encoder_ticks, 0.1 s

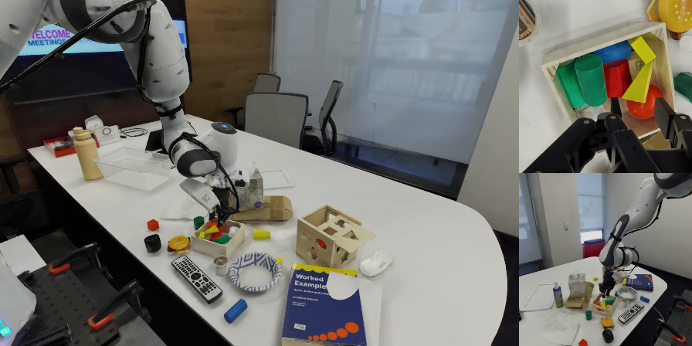R joints -14 44 12 -120 16 163 -19, 560 21 104, 3 23 -97, 4 97 23, 37. Camera 34 -595 659, 70 57 -43, 63 -78 -1
1893,2544,2189,681,2229,3906,1837,37

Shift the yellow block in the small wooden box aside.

1894,2552,2192,693,2246,3894,1847,37
